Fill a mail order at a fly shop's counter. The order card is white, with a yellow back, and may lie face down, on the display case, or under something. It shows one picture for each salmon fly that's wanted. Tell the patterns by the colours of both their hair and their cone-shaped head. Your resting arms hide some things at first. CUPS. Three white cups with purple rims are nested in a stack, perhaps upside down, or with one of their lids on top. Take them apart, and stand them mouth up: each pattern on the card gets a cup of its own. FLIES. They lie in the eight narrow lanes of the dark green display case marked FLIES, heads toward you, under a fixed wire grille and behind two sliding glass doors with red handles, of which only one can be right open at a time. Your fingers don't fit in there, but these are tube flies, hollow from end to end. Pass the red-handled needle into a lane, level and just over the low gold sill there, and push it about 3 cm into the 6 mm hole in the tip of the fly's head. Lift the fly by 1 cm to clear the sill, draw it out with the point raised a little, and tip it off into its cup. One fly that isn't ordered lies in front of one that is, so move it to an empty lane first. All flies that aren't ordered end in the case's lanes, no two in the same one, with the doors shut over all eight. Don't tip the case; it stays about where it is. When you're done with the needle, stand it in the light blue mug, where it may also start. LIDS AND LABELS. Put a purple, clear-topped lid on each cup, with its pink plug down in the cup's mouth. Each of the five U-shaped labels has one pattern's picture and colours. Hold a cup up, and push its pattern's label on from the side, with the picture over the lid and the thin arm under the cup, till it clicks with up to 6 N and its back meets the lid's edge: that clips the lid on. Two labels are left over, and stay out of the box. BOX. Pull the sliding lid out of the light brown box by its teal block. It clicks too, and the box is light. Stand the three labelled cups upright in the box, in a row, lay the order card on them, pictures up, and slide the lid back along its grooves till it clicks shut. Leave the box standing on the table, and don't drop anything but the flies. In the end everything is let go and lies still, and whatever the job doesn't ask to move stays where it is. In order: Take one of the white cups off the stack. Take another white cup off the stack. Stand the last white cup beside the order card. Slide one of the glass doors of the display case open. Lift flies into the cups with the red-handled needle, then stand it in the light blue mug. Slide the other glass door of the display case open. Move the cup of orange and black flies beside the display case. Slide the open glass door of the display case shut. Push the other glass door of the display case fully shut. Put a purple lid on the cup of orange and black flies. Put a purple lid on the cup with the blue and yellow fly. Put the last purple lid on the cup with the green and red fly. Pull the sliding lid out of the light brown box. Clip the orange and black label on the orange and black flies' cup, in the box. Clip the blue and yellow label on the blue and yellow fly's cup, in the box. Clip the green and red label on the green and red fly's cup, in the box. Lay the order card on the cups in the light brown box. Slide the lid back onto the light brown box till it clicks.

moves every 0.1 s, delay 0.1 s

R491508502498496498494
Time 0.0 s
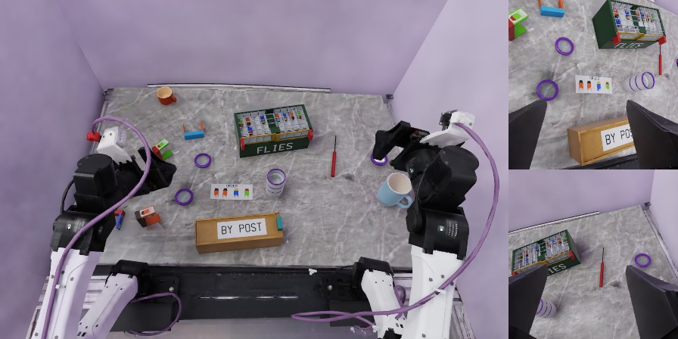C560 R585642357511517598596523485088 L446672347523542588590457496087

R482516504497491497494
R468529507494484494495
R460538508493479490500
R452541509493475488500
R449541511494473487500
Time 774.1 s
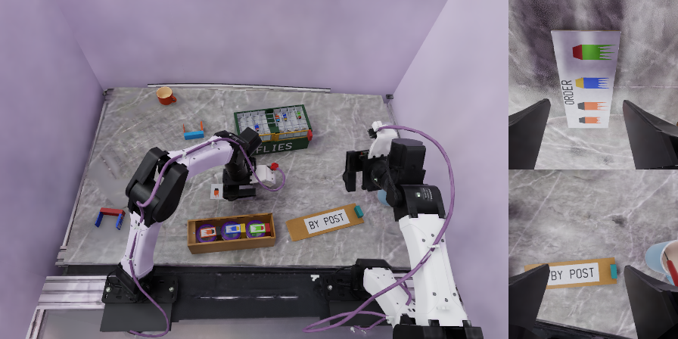C560 R574683357490565575599499514084 L488737368518598503498503400079

L498514499
L498512499
L498511498
L498509498
L497508498
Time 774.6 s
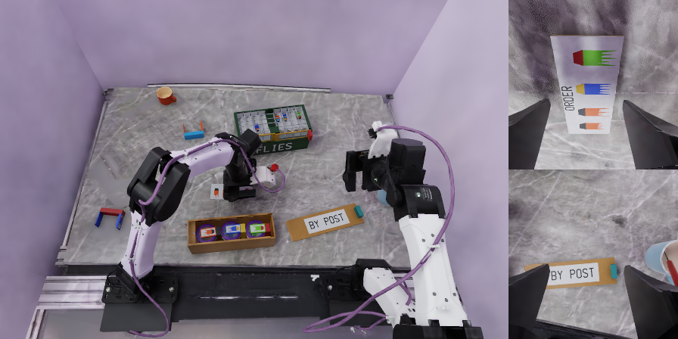C560 R574683357490565575599499514084 L488738369519598503498504400079

L497508497
L497508497
L497507497
L499504499
L500502501
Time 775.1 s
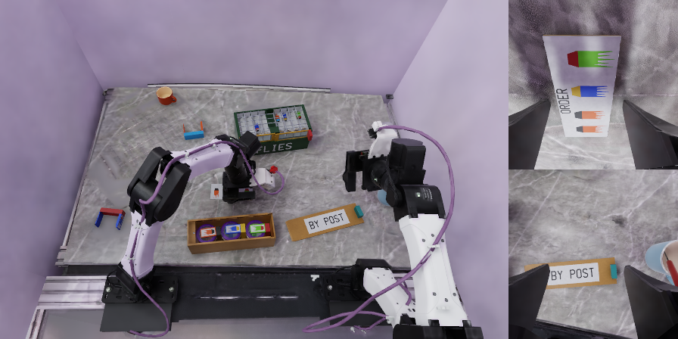C560 R574683357490565575599499514084 L487740367518598502498503400079

hold
hold
hold
L499500500500500501460
L499500500500500501460
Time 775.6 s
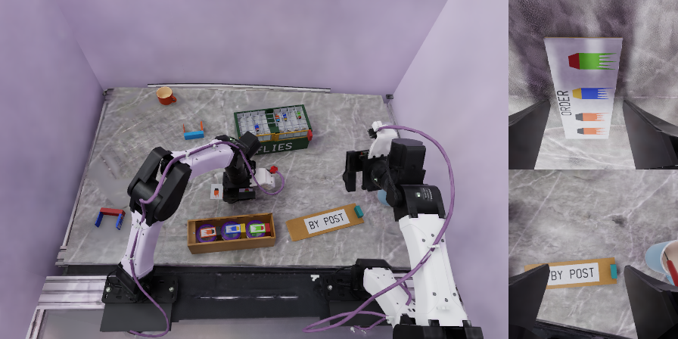C560 R574683357490565575599499514084 L487740368518598503498503400070

L499500500500499501460
L499500500500499500460
L499500500500499500460
L499500500500499500460
hold
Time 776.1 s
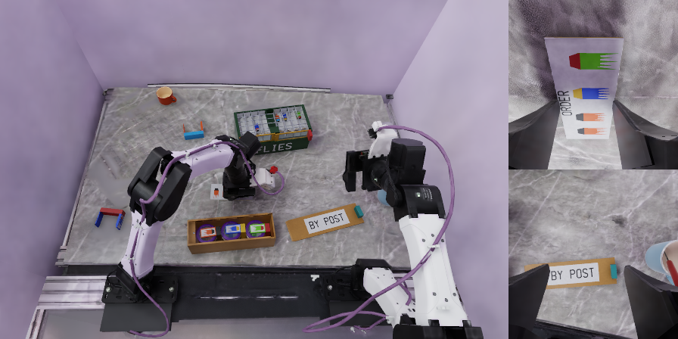C560 R574683357490565575599499514084 L487740368518598503498503400057

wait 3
L500485499
L500470499
L499455494
L499441491
L496435482502499498490
L492435472503498497490
L487438458502498498490
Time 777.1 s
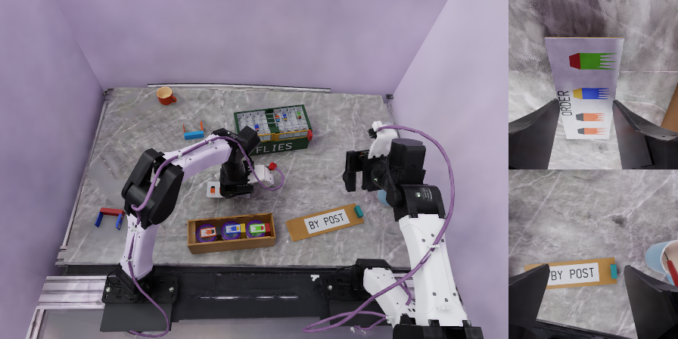C560 R574683357490565575599499514084 L485727365517599503499503400057

L481444446
L477448438499497500490
L476450437498496500490
L486459441498494500490
L496470445498494500490
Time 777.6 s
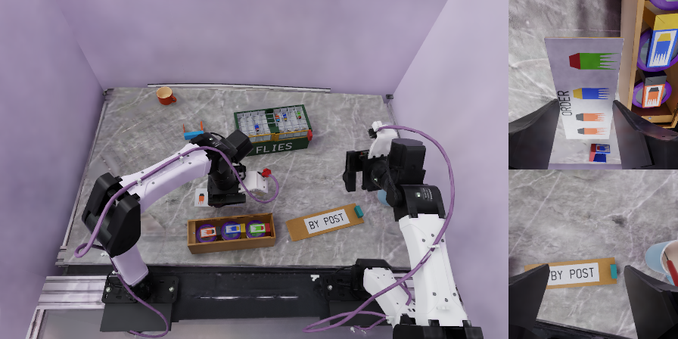C560 R574683357490565575599499514084 L479708345519598505499506400057

L503481450497493501490
L511495461497493501490
L516502473498492501490
L518505483499492500490
L519506489500493499490
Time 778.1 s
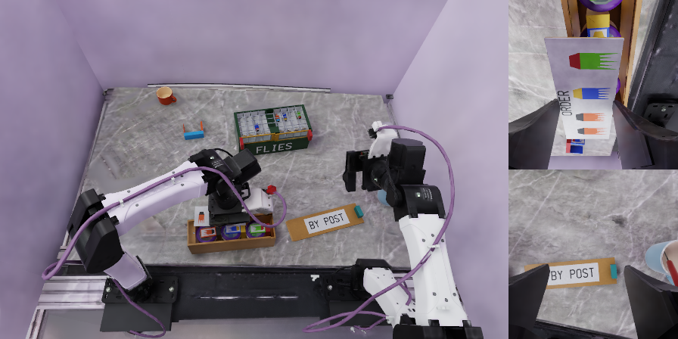C560 R574683357490565575599499514084 L483706332517599504502504400057

L516506494500494499490
L515506496501495498490
L514504498501496498490
L513504498501497498490
L513504498
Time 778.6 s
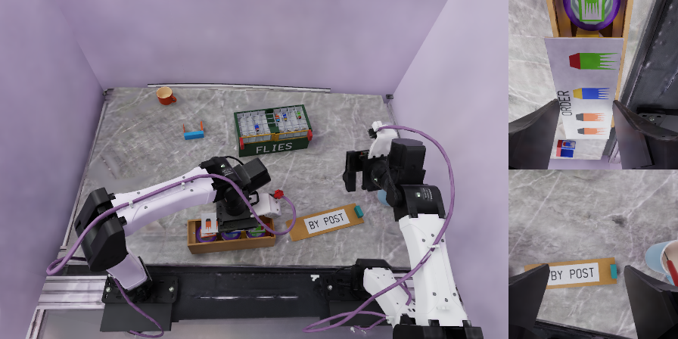C560 R574683357490565575599499514084 L487708329516599505507504400057

L513504498
L513503498
L512502499
L510500500
L508499500
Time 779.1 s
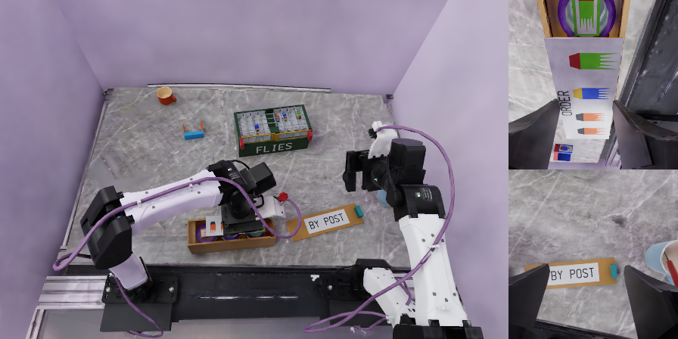C560 R574683357490565575599499514084 L490711328516599504508503400057

L506497501
L506496500
L506497500
L506496500
L505497501
L504497501
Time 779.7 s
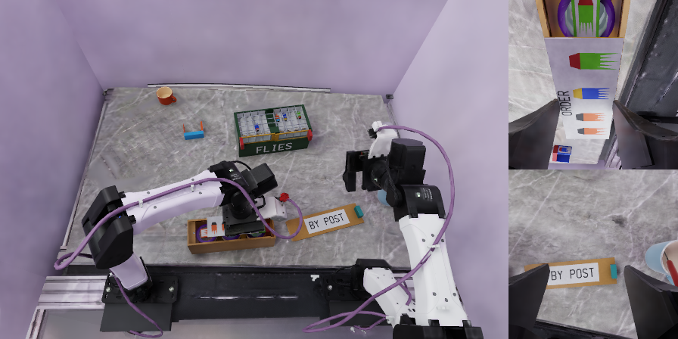C560 R574683357490565575599499514084 L491711328516599505508503400057

L503497501
L503497501
L502497501
L502497501
L502497501
L501498501
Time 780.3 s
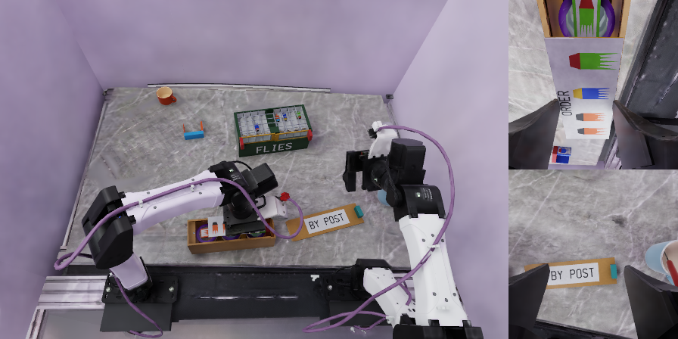C560 R574683357490565575599499514084 L491711328517598505509504400057

hold
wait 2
L500506500
L500510500
L499514500
L497517499
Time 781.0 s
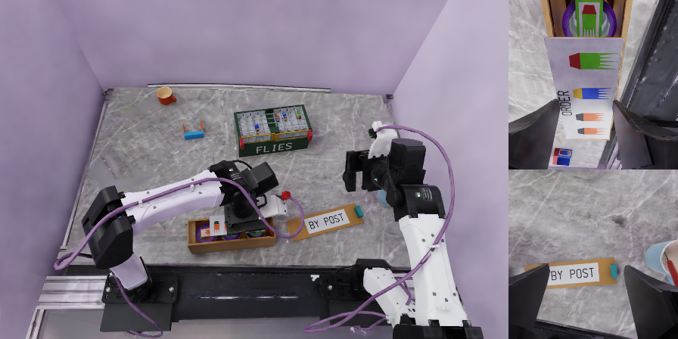C560 R574683357490565575599499514084 L493711329519598507509505401057

L495519498
L495519498
L495517498
L494517498
L494518498
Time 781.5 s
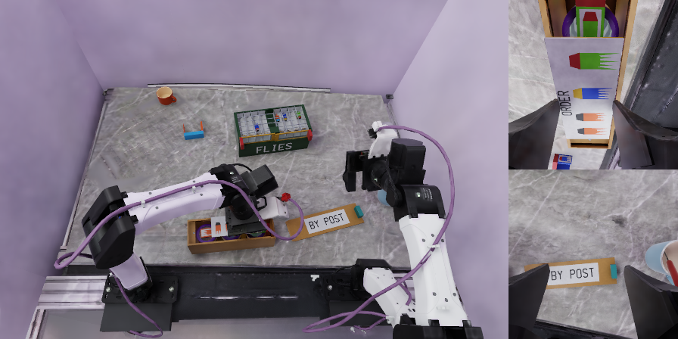C560 R574683357490565575599499514084 L493714329520598507509505401057

L494516498
L493514498
L493512498
L493511497
L492511497498500503490
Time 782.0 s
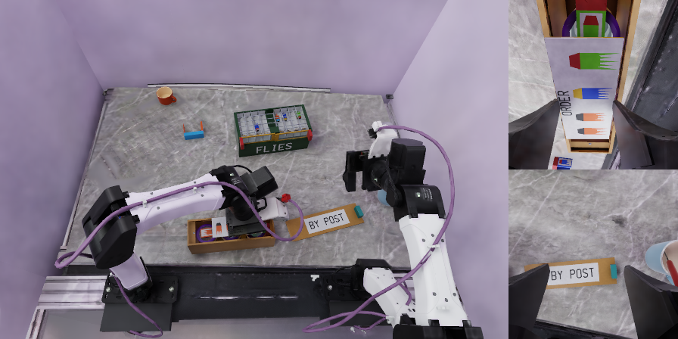C560 R574683357490565575599499514084 L493715329521598507509505401057

L492511497498500503490
L493510497498500503490
L496506498
L499502500
hold
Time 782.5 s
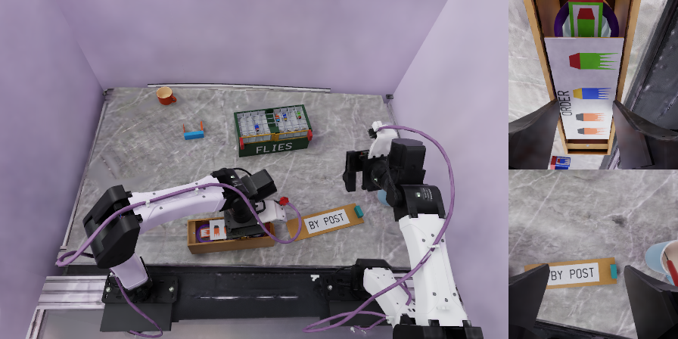C560 R574683357490565575599499514084 L492718328518598506509504400057

hold
L500500500500501500518
L500500500500501500518
L500500500500501500517
hold
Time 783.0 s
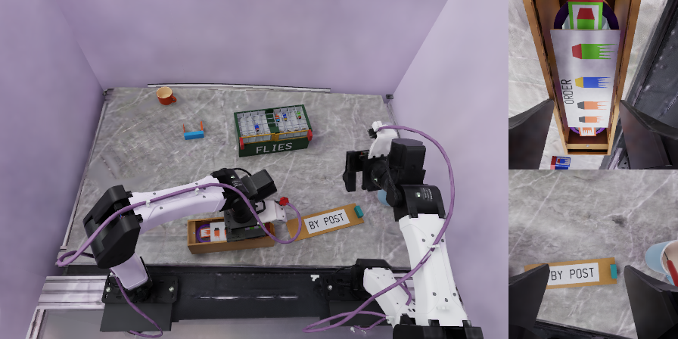C560 R574683357490565575599499514084 L492718328518598506509504400074

hold
hold
hold
hold
hold
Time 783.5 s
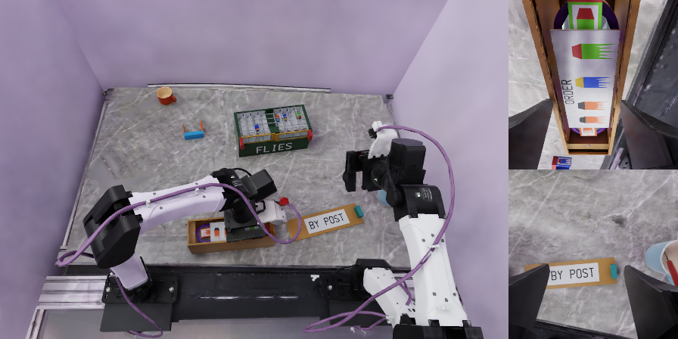C560 R574683357490565575599499514084 L492718328518598506508504400074

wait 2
R505515499495499499460 L500489500
R510529498490498498460 L500479499
R509531498490498498464 L500478499
R509537497488495498491 L501472500
R508539496487494497494 L500471500
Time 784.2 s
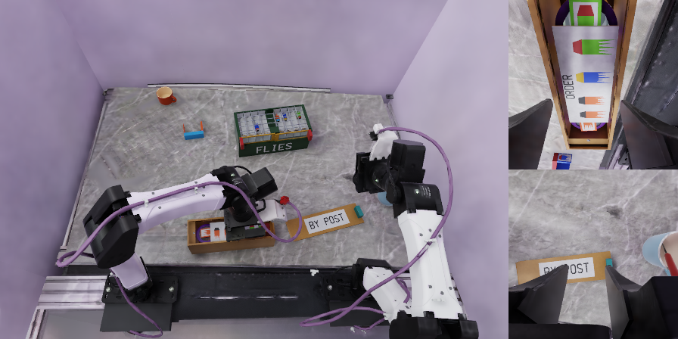C560 R577691357492572569599498512039 L492715328517598505508504400074

R511543496486493497500 L499469499
R507533497489494498500 L499473499
R507534497489493498500 L498481498
R508534498490493498500 L497487498
R510541498487493497500 L498488499
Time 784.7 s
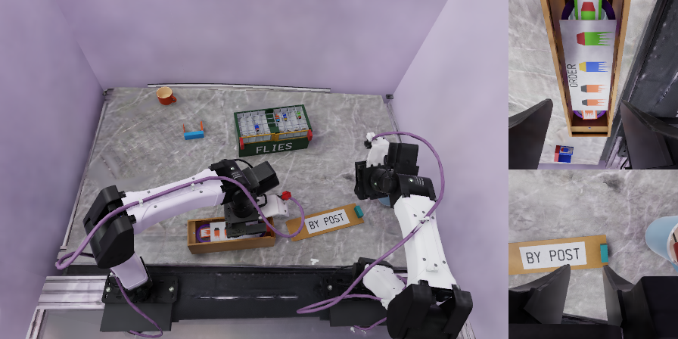C560 R582705355494583556599497516038 L492710328516599505508504400074

R508534498490494498500 L500488500
R507530499491494498500 L501488500
R508525500493495498500 L502489500501499497500
R509526501493495498500 L501492500
R508526499492496498500 L500495500
